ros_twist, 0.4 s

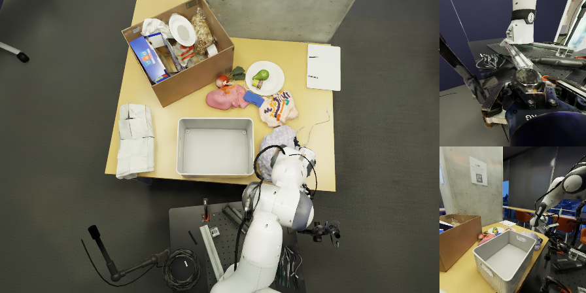R 260 -189 127, -82 49 -30, 51 86 1, 63. Camera 276 76 1428, 25 -2 -97, -6 -100 0

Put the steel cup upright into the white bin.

twist: {linear: {x: 0.034, y: -0.003, z: 0.129}, angular: {x: -0.11, y: -0.14, z: -0.03}}
gripper: {position: 0.023}
